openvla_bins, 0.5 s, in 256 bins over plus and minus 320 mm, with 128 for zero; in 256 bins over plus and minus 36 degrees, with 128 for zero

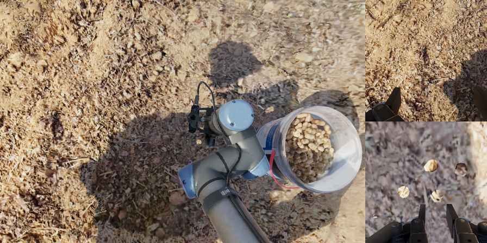R 90 26 834, -13 14 98, 15 -98 16, 27. L -382 137 342, -12 -34 93, 99 -1 12, 88. Camera 868, 14 -13 -98

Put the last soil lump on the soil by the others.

153 128 89 139 132 104 78 128 128 128 128 128 128 255
